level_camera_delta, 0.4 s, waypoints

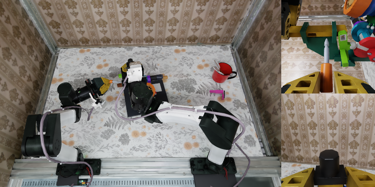R -56 658 514, -19 -8 98, 98 2 19, 34. L -168 750 490, 88 -2 48, 2 100 1, 14. Camera 965, -2 87 50, 100 2 0

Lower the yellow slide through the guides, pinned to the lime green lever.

R501497499501500500498 L500500500500500500494
